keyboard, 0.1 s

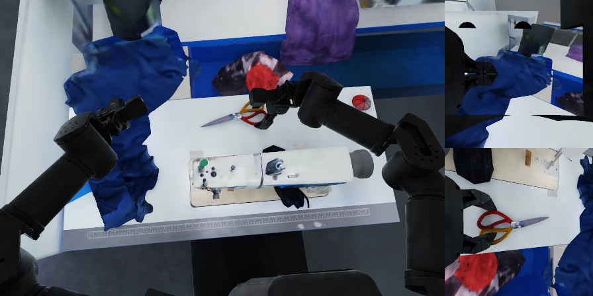R 141 932 326, -33 94 -4, -9 1 100, 68. L -343 815 330, -23 73 64, 39 67 -63, 0. Camera 948, 1 98 21, 100 -1 0

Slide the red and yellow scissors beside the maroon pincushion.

R> d5 x27
